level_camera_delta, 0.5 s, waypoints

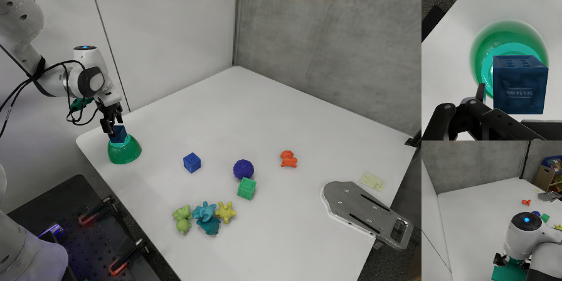R -395 594 702, 0 100 1, 1 -1 100, 88. Camera 723, 0 68 73, 100 0 0

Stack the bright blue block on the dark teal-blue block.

R703491437499446500499
